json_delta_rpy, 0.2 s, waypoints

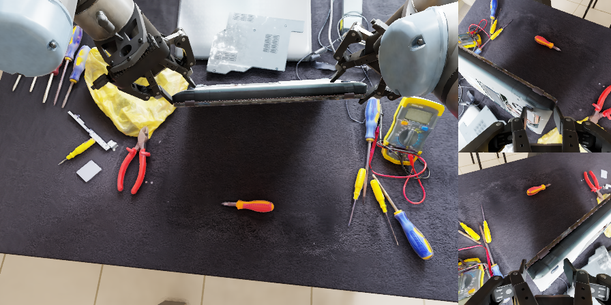R 555 -123 184, -17 37 -91, 46 85 26, 60. L 527 177 189, -11 -39 -91, -58 77 -26, 45. Camera 257 38 702, 30 7 -95, 10 -99 -4

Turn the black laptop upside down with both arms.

{"right": {"position": {"x": -1.8, "y": 2.6, "z": 0.6}, "rotation": {"roll": 0.4, "pitch": -0.1, "yaw": 0.3}, "grip": 0.25}, "left": {"position": {"x": -2.5, "y": -2.7, "z": 1.3}, "rotation": {"roll": -0.5, "pitch": -0.2, "yaw": -0.2}, "grip": 0.05}}
